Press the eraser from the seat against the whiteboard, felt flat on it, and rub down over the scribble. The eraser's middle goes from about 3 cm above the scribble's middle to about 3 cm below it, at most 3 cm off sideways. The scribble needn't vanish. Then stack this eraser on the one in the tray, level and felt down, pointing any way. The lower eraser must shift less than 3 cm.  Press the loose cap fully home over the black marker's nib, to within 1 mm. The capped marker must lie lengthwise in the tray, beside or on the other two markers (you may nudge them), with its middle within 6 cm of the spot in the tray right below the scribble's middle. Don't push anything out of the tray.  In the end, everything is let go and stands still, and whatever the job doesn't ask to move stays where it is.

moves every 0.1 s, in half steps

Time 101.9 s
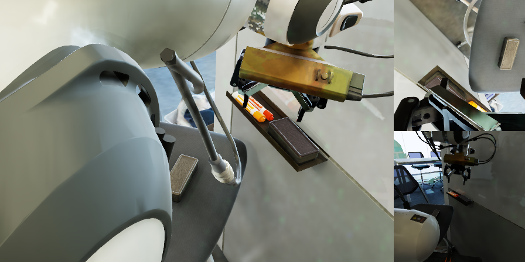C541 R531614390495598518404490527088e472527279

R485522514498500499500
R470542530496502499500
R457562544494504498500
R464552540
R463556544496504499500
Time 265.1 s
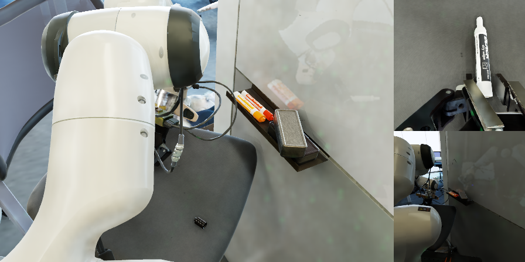C541 R460699435461577449420500560028e476573375

R501498498500500500468
R500500500500500500478
R500500500500500500483
R500500500500500500483
R500500500500500500483
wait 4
R499466502501516498490
R499430502499532496490
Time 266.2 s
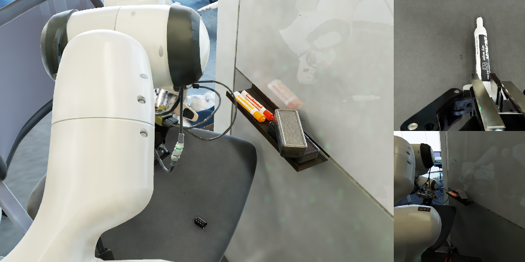C541 R460697435460576449422501563018e477571374

R511412493501544496490
R524406481502550494490
R543430456502552494490
R558456438501552496490
R549478441503540499490
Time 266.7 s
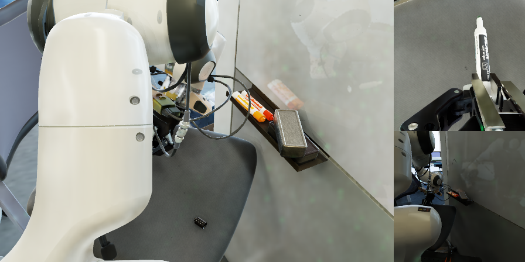C541 R466684431450578463444503583018e479556365

R552492438503540499490
R553496440503540497490
R546498448501536496490
R553494447501538496490
R557492446503540497490
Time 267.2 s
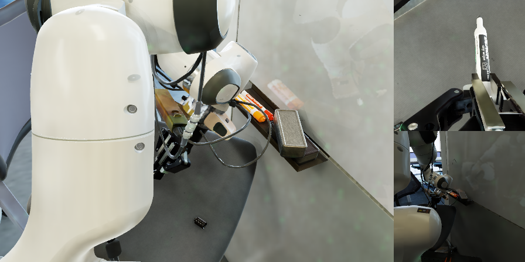C541 R476685420444579475465504593018e483547357

R552490455503534497490
R556490450503536497490
R561488449504540495490
R553490457504536495490
R557490454504538495490
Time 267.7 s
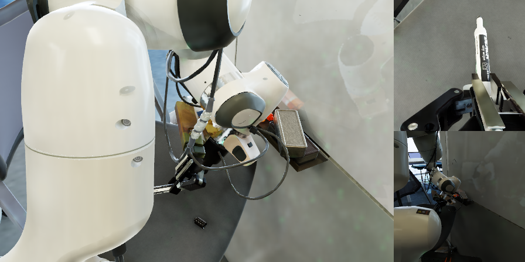C541 R487685410442581489487505599018e486541349

R562488452504540495490
R555488460503534497490
R560488456503536497490
R565488455504540495490
R558490463504534495490
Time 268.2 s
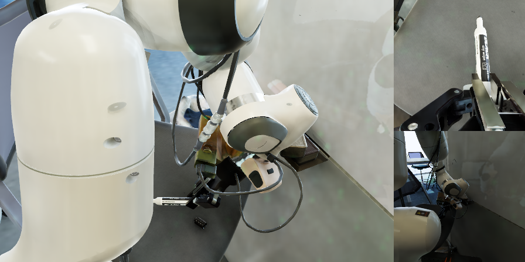C541 R497684400443582502511505599018e488536341

R562488458504536495490
R566488458504538495490
R561488465504534495490
R565486460504538495490
R570486457504540495490
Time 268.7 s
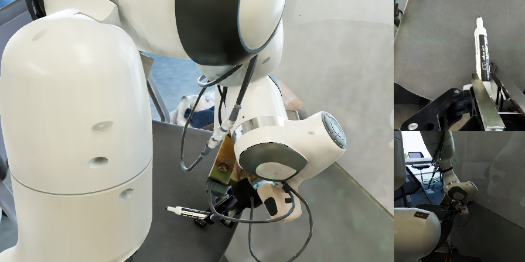C541 R508684390446583515533504594018e491533334

R563486465504536495490
R569486461504536495490
R574486460505538493490
R567488467505534493490
R565492468505534493490
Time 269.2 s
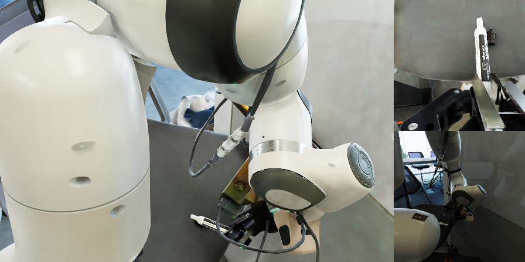C541 R518684380453584527554503584018e493531327

R561496473504530495490
R557500476504526495490
R554500481504522495490
R543506494505514493490
R533512503505506493490
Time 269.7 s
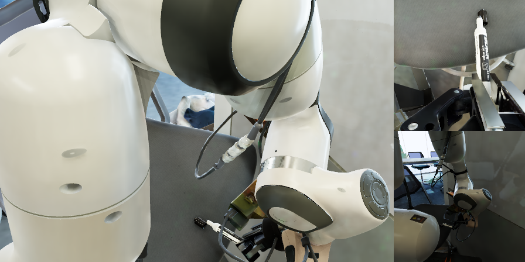C541 R524685374458584534567503574018e494530325

R525516507505500493490
R524520509504498495490
R524524509502498494490
R524528509502496494490
R526528511502496494490
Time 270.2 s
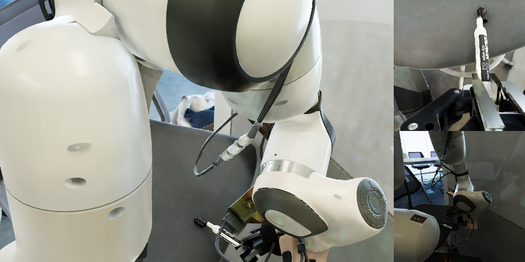C541 R523688374459584535568503573018e494531326

R528522512503496492490
R529518515503496492490
R531512515503494492490
R530508517505494493490
R532508518504494495490
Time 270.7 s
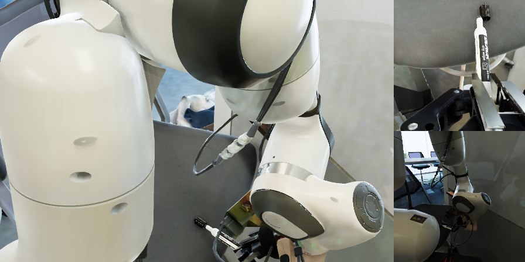C541 R523689374459584535568503573018e495532328

R532508518504496495490
R529508515502496494490
R518508509
R509506503
hold
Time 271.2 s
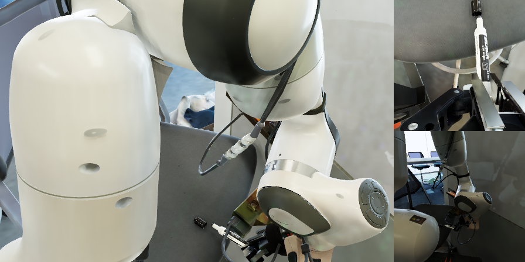C541 R527690376461585535567500575018e496533330

hold
R498496499
R498496499
R498496499
R498496499
R498496499
R498496499
R498496499
R498496499
R498496499
R498496499
R498496499
R496496499
R496496499
R496498499
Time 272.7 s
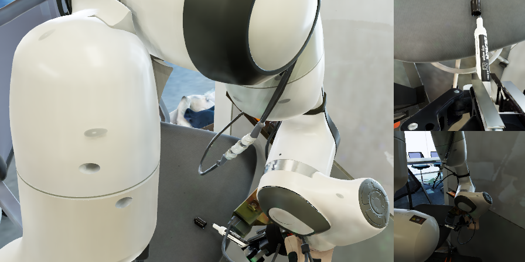C541 R527690376461585535567500575018e496533330

hold
hold
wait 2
R499508504
R495514507499498502490
R495520509499496502490
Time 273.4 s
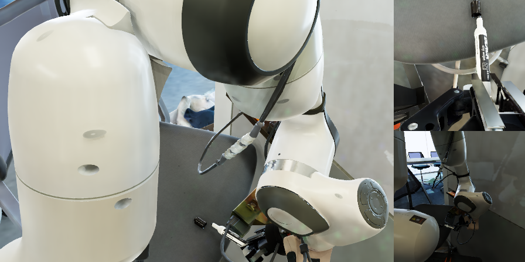C541 R526690376461585536567500574018e496533330

R494524511499494502490
R497526509499494502490
R499530510498494499490
R502530511498494499490
R502530513
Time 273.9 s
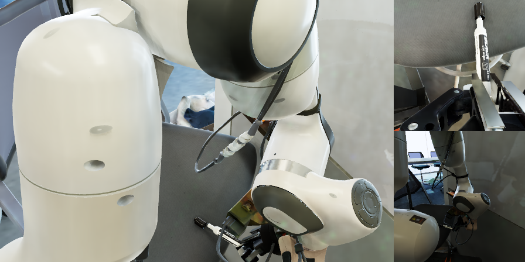C541 R524692377460585535566500575018e496534332

R502530513
R505526510
R507524509
R508520507
R508518507
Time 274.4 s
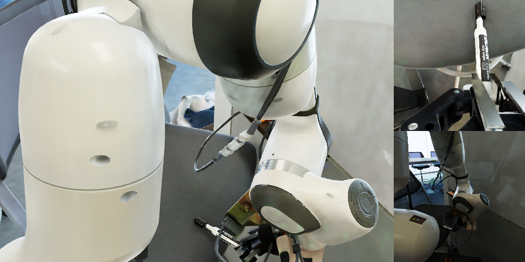C541 R523693378460585534565500576018e497535334

R508518507
R508518507
R506516506
R505514504
R501508503
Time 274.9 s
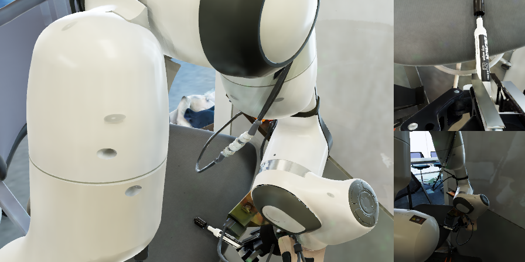C541 R525695378460585533564500577018e498536336

hold
R497496501
R497494501
R497494501
R497494501
R497494501
R497494501
R498494499
R498494499
R498494499
R498494499
R498494499
R496496499
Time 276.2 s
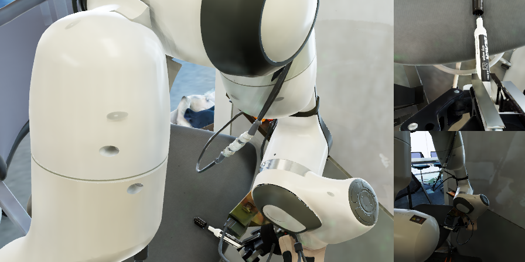C541 R525696379460585533564500577018e498537337

R496496499
R495498496
R495500496
R497500497
hold
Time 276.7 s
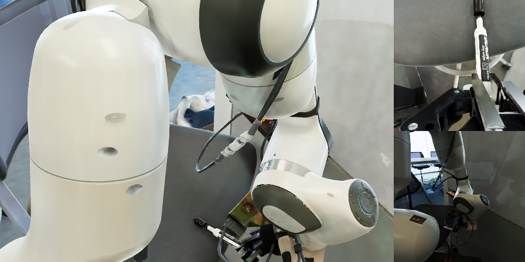C541 R524695379460585534564500577018e498536336

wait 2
R497502501
R494504504
R494504506
R491506507
R490506509
R490506509
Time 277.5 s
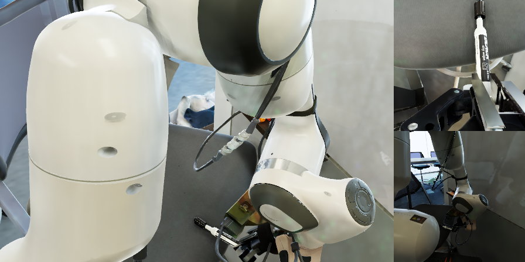C541 R523695379459585534564500577018e497536337

R490508509
R490508511
R490508511
R487508512
R490508511
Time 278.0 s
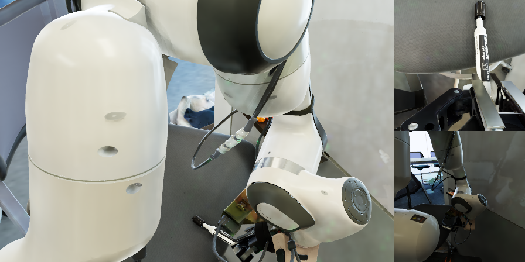C541 R522695380459585534564500577018e497536337

R493508508
R494508506
R496508505
R496508505
R497508503
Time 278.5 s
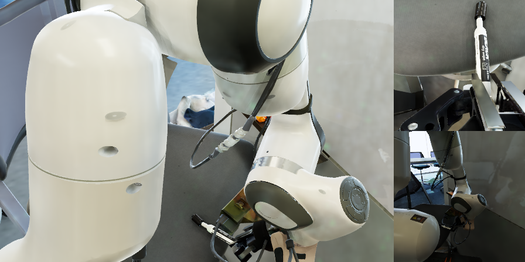C541 R521695381459584534564500577018e497536337

R499508504
R502508501
R503508499
R506506496
R506506494
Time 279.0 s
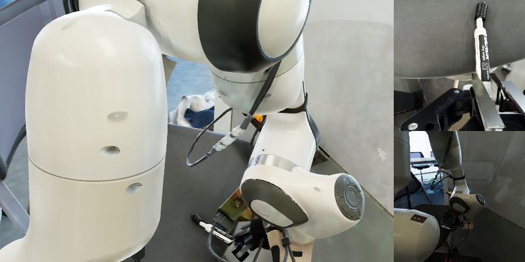C541 R520696382459585534564500577018e496536337

R506504496
R506504496
R505502498
R504500499
hold
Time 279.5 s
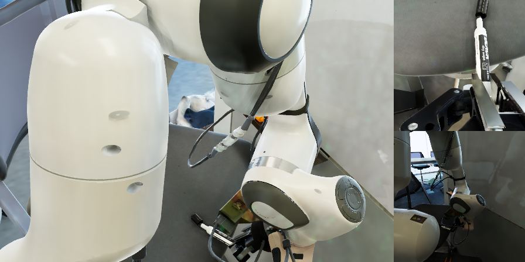C541 R521696381460585533564501576018e497537338

hold
hold
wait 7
R497500501
R495500502
R494500504
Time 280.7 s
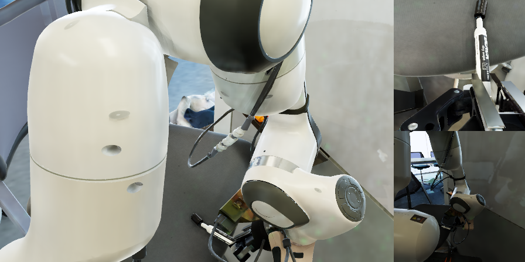C541 R521696382460585534564500577018e497537338

R494498506
R496498505
R497498503
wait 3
R497500503
R494500504
